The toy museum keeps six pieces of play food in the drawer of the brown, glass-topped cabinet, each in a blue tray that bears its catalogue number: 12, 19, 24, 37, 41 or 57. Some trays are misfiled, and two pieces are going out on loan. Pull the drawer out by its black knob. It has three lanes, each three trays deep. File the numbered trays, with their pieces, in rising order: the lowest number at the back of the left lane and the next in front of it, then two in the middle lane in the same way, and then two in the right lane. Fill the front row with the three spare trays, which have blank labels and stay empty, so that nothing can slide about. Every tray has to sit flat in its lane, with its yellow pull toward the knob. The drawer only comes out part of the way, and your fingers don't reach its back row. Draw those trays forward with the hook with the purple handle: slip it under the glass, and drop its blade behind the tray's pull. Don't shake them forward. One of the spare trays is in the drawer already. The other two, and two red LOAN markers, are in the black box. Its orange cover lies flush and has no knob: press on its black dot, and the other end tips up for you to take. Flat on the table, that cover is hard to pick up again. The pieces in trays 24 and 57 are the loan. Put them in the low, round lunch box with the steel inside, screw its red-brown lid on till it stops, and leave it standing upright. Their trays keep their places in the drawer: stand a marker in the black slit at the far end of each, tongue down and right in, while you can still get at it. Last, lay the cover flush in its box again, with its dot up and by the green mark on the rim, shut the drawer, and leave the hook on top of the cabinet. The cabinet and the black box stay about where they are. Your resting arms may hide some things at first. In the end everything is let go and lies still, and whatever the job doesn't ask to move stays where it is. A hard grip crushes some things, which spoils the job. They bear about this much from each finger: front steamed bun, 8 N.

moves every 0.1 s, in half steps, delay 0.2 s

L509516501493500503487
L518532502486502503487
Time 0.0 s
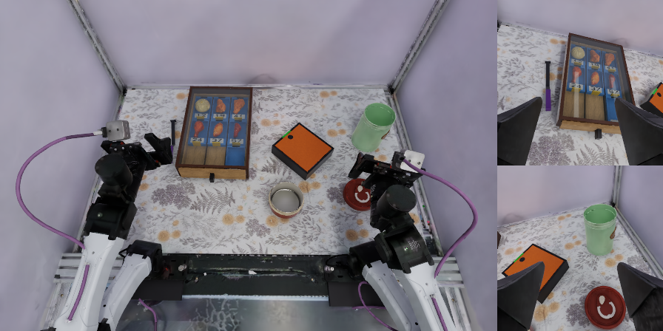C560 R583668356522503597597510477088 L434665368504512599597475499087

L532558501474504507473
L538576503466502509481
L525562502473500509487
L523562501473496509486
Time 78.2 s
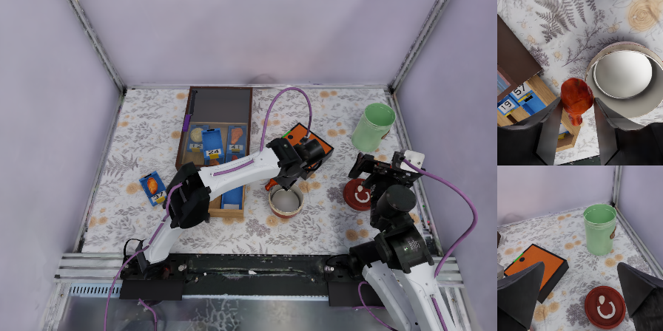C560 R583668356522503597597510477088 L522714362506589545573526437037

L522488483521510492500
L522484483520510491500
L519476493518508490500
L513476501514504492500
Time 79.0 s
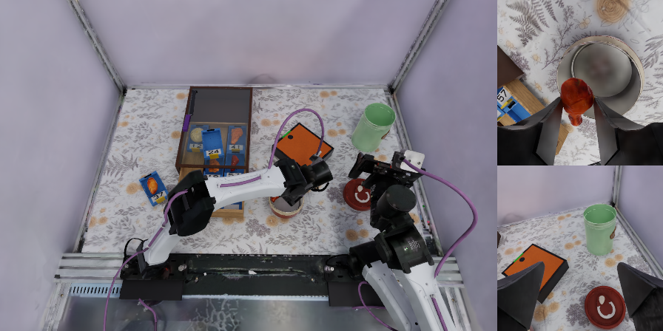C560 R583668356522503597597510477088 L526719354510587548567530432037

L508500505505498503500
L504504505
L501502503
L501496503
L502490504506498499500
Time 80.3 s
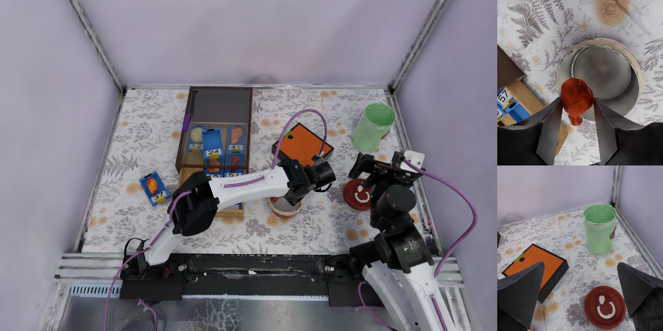C560 R583668356522503597597510477088 L527720355508587549566532432037

hold
hold
L505512496495498504500
L510526492490496508500
L509544494488494511500
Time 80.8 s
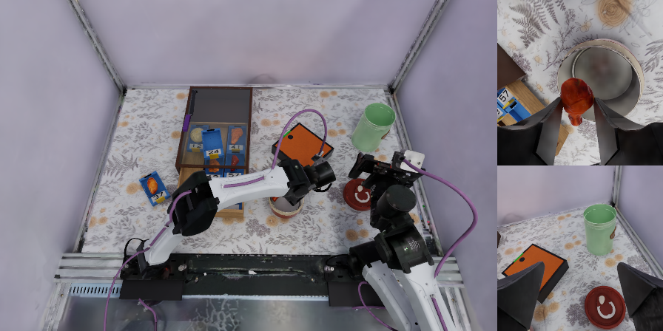C560 R583668356522503597597510477088 L527719355508587549567532433037

L499560490486496515500
L487552487487498513500
L488544490486498510500
L494534491489498507500
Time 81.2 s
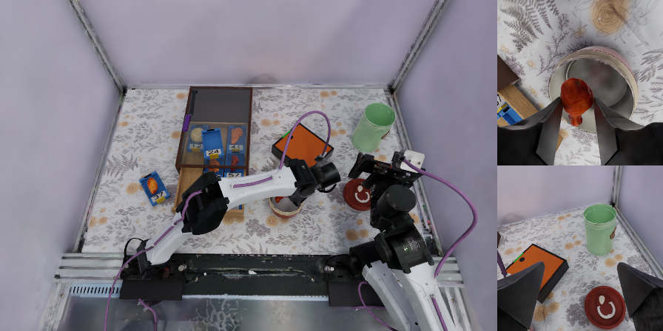C560 R583668356522503597597510477088 L530724356504588548567533434037

L494538491489498507500
L495536490487498506500
L493532489488500504500
L495528490488500504500
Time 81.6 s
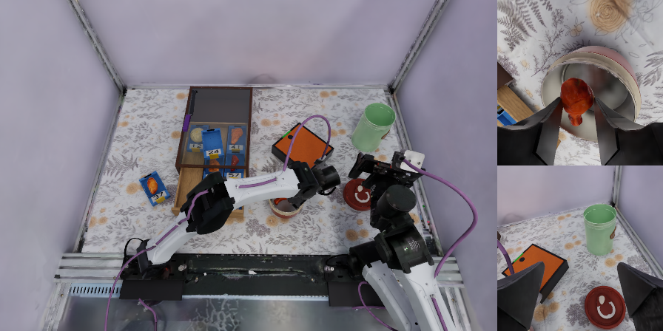C560 R583668356522503597597510477088 L529729355500589546567534434037

L495528492488498504500
L494532494488498504500
L493534493488498504500
L492524495491498504500
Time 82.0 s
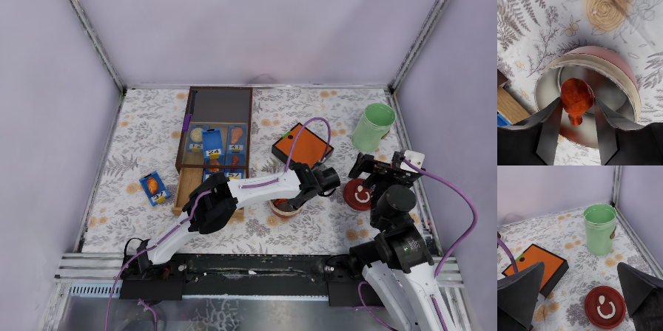C560 R583668356522503597597510477088 L529731355499589545567534434037

L492518495491498504500
L492516495492498502500
L492516495492500502500
L492514495492500502514
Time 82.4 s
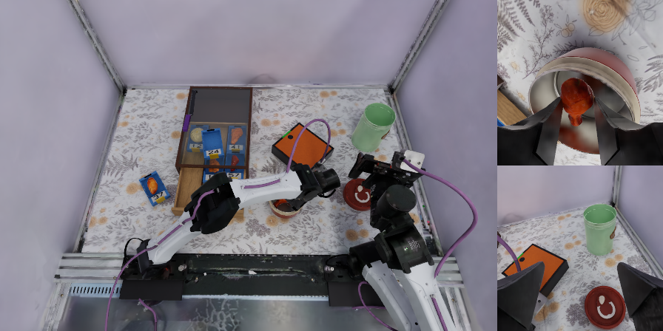C560 R583668356522503597597510477088 L529733355498590544567534433037

L493514496492500502509
L493514496492500502506
L493512496493500503500
L493510496495500504500
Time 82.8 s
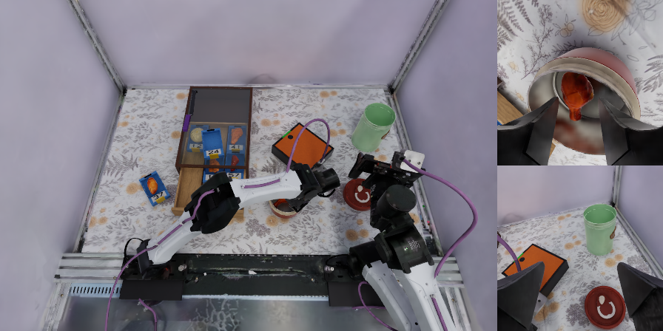C560 R583668356522503597597510477088 L529733355498590543567533433047

L494508494
L496504495
hold
hold
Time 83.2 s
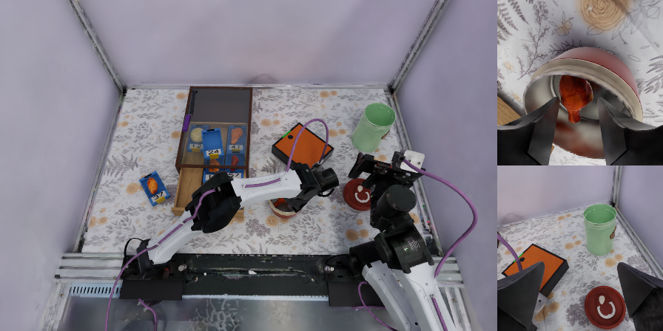C560 R583668356522503597597510477088 L528735354497591540567532433046

hold
hold
hold
hold
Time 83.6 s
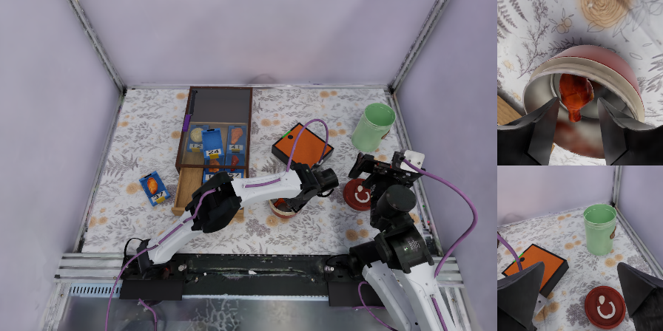C560 R583668356522503597597510477088 L528735354497592540567532433046

hold
hold
L502496501
L501498503
L501498503
L502498501
L502498501
hold
L501498503
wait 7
L503482499502502497500
L504464498506502494500
L508442495508504491500
L508422495510504488500
L507394493520508480500
L505374492527512472500
L473390502526502469500
L450414516523492467500
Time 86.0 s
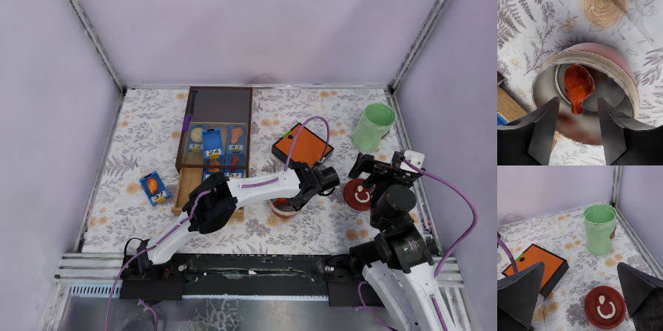C560 R583668356522503597597510477088 L529729354501590544567532433046

L453452522516488475500
L445478531511480479500
L442494536507474478500
L422502534503468481500
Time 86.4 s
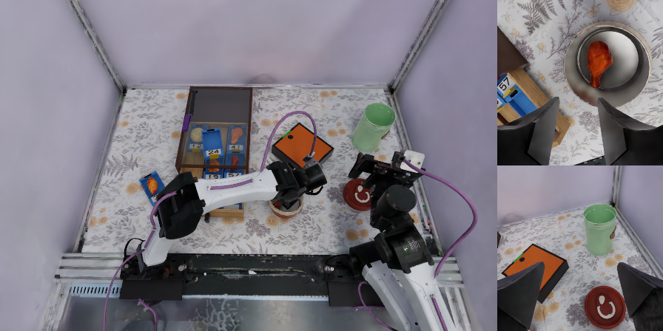C560 R583668356522503597597510477088 L521717353510585551571530436046

L417494535502466478500
L422488534503464473500
L424490530504466472500
L424498527503466473500
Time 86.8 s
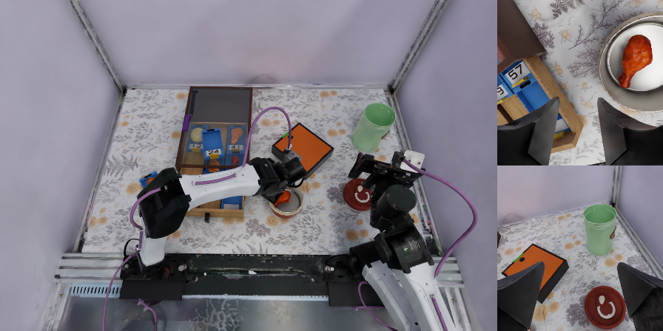C560 R583668356522503597597510477088 L508719358506585552580527447046

L423502525503466473500
L426504524501468472500
L426504524501468472500
L426504524501468472500
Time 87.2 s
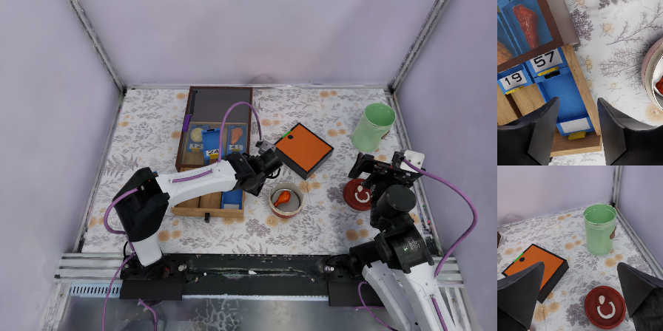C560 R583668356522503597597510477088 L494719362503584554590522462046

L428504523503470473500
L433506519502472475500
L444506517503476476500
L456506513504480479500
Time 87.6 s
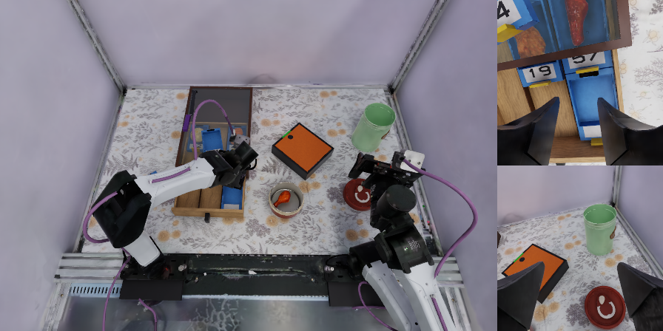C560 R583668356522503597597510477088 L480720366499584555597515478046

L468504510503484481500
L477504507502488482500
L488502504502492485500
L489504503502494485500
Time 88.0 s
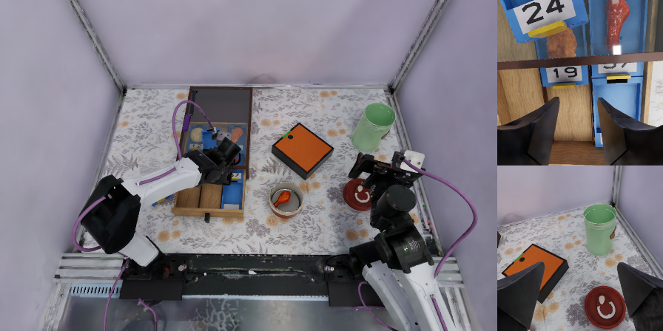C560 R583668356522503597597510477088 L471721369498583555599510490046

L490504501503494488500
L487504501503494488500
L487502501503494488500
L487502501503494488500
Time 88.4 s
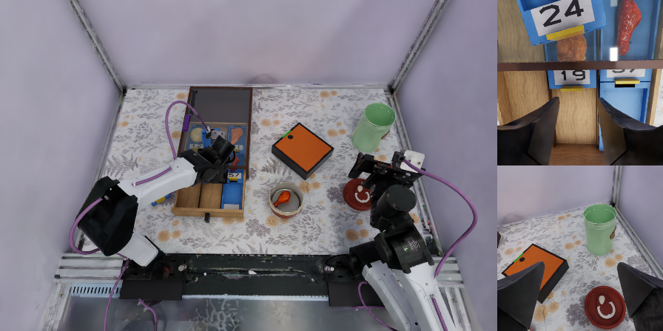C560 R583668356522503597597510477088 L468721370498583556599507493046

L487502501503494488500
L493502500503496488500
L498502499502498489500
L502502497502500489500
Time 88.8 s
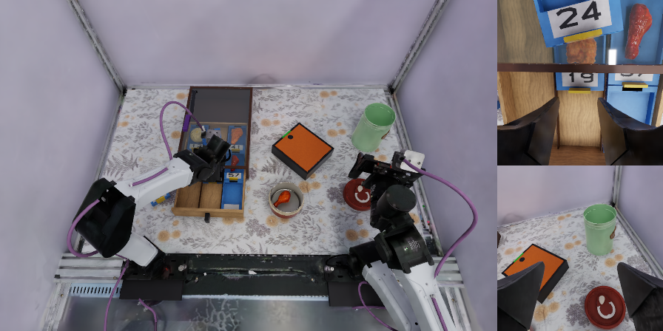C560 R583668356522503597597510477088 L466721371497583556600506496046

L505502496502500489500
L505502496501500491500
L502502497501500491500
L502500497503500492500
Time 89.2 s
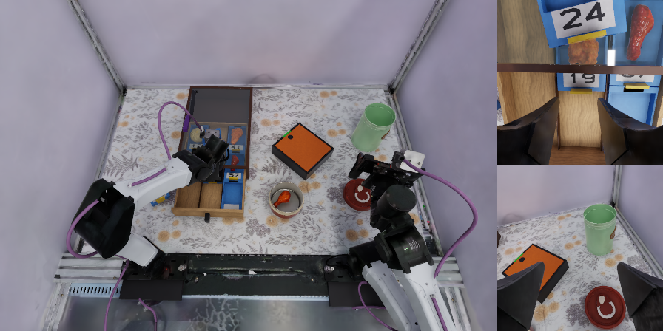C560 R583668356522503597597510477088 L465722371498583556600505497046

L503500499502498494500
L504500500
L503500502
hold
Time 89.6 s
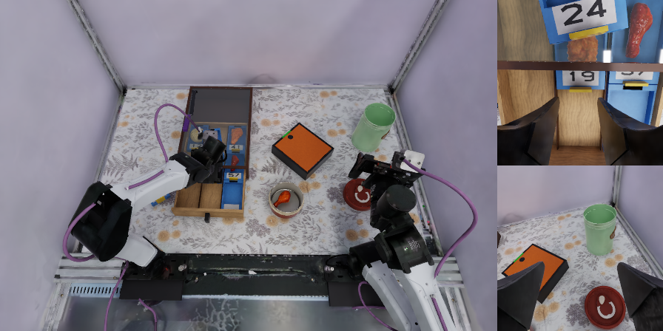C560 R583668356522503597597510477088 L465722370500582557600502497046

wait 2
L501514503
L501524503499498502500
L501526503
L497532501
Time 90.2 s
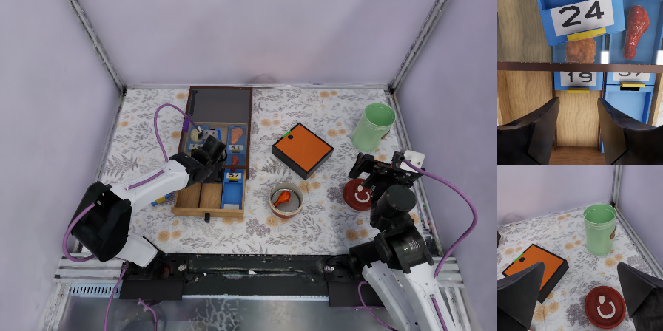C560 R583668356522503597597510477088 L466721371501582557600500498046

L496532500
L496530500
L497530498
L496530500
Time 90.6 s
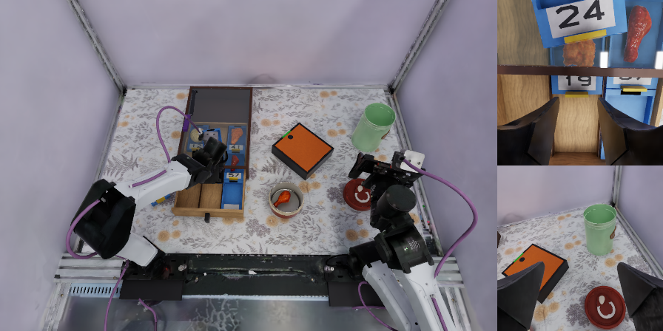C560 R583668356522503597597510477088 L466724371501582557600500498046

L497530501
L497524501
L497518498
L497512498
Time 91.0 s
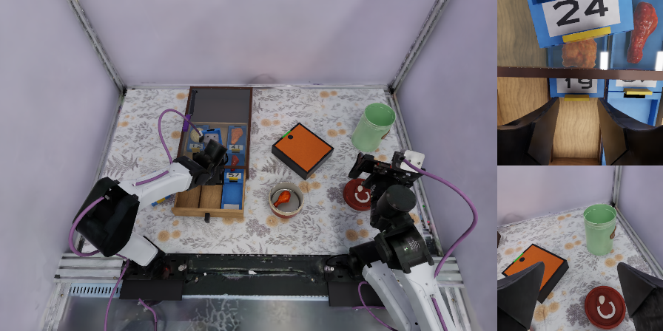C560 R583668356522503597597510477088 L466727371501582557600500498046

L495512497
L495512497
L495512497
L495512497
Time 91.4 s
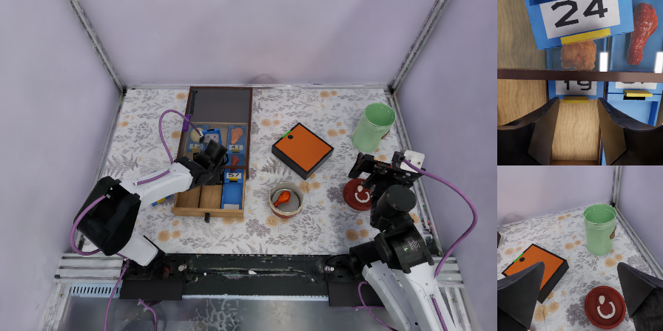C560 R583668356522503597597510477088 L466728371501582557600500498046

L495510497
L497504498
hold
hold
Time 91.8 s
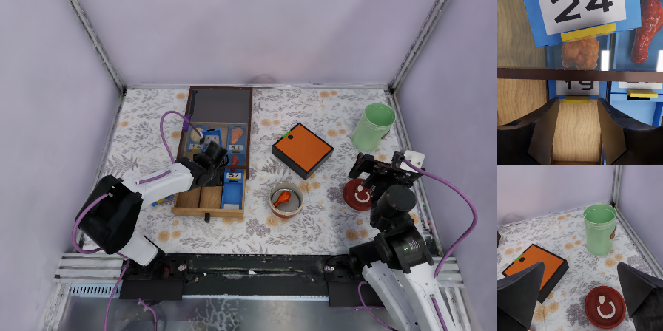C560 R583668356522503597597510477088 L466729371500583556600501498046

hold
L499498502502498501460
L499498502502498501460
L499498502502498501467
L499498502502498501472
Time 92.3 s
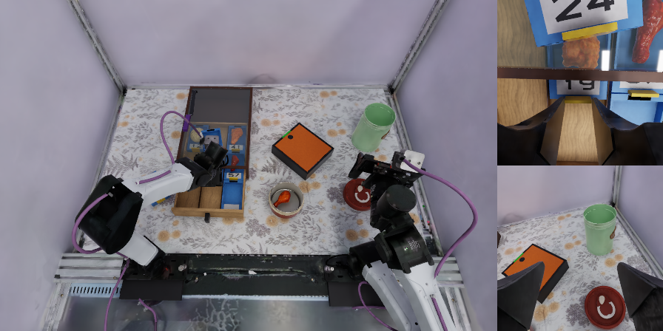C560 R583668356522503597597510477088 L466729371500583556600501498031

L498498503502498501472
L498498503502498501472
L496498502
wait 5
L497486501490500501490
L498474499478502501490
L500470467476502501490
L497472437477502499490
L497474408478502498490
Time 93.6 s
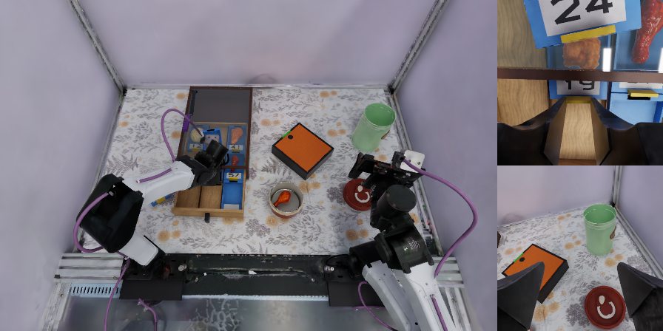C560 R583668356522503597597510477088 L466728371499584554600502498029

L493474387472502499490
L492472386462504500490
L494466392453504499490
L495454407452504498490
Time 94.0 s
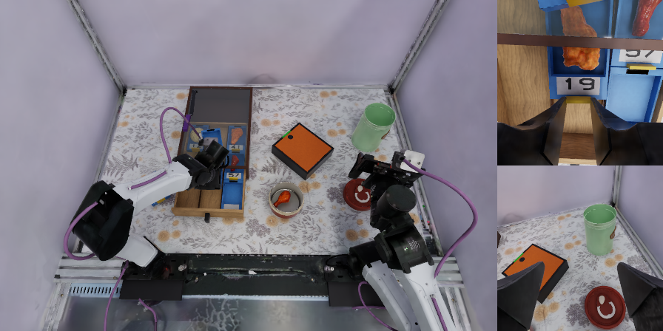C560 R583668356522503597597510477088 L466724362498588548600502500029

L498442416453504499490
L502424426472506496490
L504412434492506495490
L496414439511506490490
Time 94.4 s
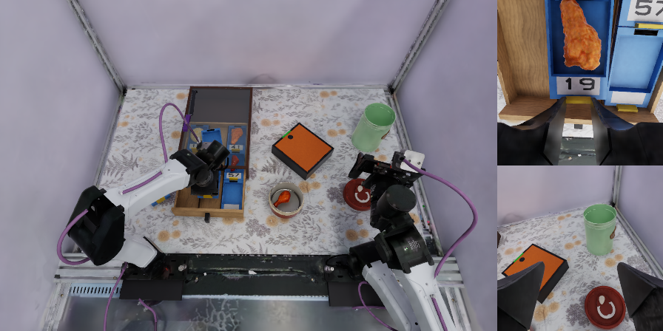C560 R583668356522503597597510477088 L464719353496594534600504500029

L489418443525506487490
L458442469518502478490
L429474486504500474490
L418498498492502476490
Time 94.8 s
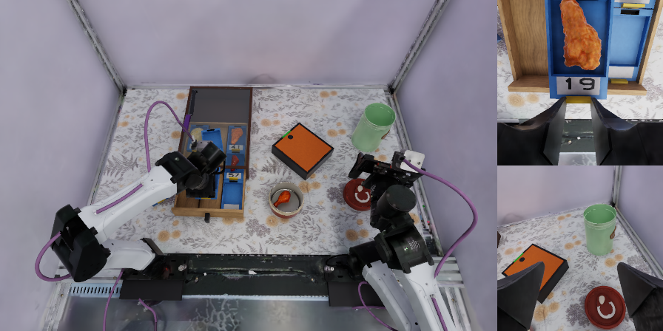C560 R583668356522503597597510477088 L464706347502590543600499499029

L439510499484510476490
L473510497484522473490
L490512496485528472490
L499508497488528474490
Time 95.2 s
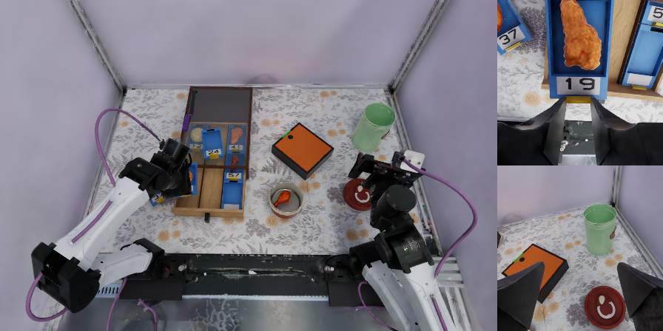C560 R583668356522503597597510477088 L448705348503590544599491512029

L509504496492528476490
L522508495491526480490
L529512495489524484490
L530518493487522487490
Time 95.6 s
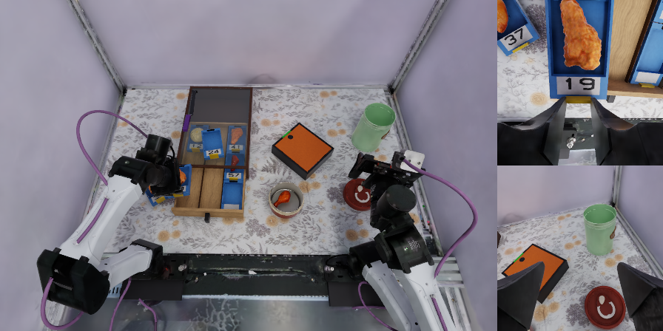C560 R583668356522503597597510477088 L443707349509592539598486511029

L528518494487518487490
L528516494489516488490
L528514494489516488490
L526510493491516487490
